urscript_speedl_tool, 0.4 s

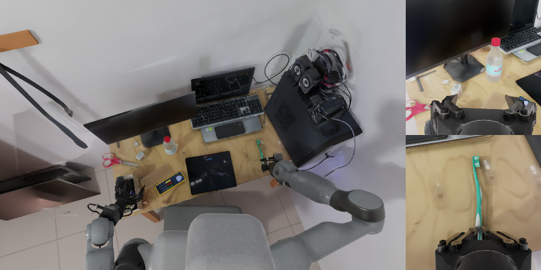R 345 1385 375, -8 94 34, 99 4 13, 9. L -315 1189 236, 24 58 78, 95 2 -31, 89. Camera 1406, 0 93 37, 100 0 0

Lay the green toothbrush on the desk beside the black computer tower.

speedl(in_tool([-0.003, 0.006, 0.000, -0.01, 0.00, 0.01]), a=5) # right
rq_move(255) # right
speedl(in_tool([0.000, 0.000, 0.000, 0.00, 0.00, 0.00]), a=5) # left
rq_move(8) # left
